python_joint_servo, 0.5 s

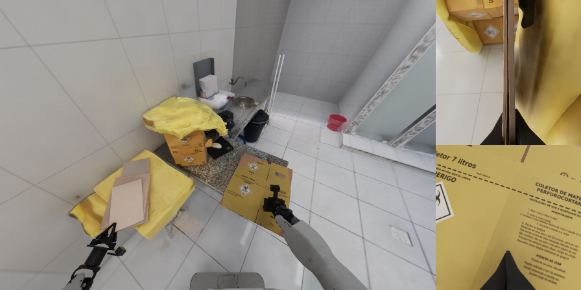R joints 14 -29 20 111 -51 -36 -43, 474 -235 68, 66 -9 -75, -12 -99 1, 0. L joints -41 39 12 -81 -61 -17 -47, 339 572 91, 99 -13 5, 6 7 -100, 7. Torso joints -262. Base. Camera 155 60 823, 72 0 -70, 0 -100 0
right.servo_j([0.237, -0.511, 0.344, 1.929, -0.895, -0.625, -0.743])
right.gripper.move(0.000)
left.servo_j([-0.720, 0.677, 0.206, -1.408, -1.058, -0.298, -0.824])
left.gripper.move(0.007)
torso.move(-0.262)
base.move(0.000, 0.000, 0.000)

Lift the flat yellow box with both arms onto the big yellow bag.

right.servo_j([0.238, -0.507, 0.347, 1.929, -0.895, -0.628, -0.742])
left.servo_j([-0.684, 0.621, 0.229, -1.375, -1.121, -0.342, -0.814])
left.gripper.move(0.000)
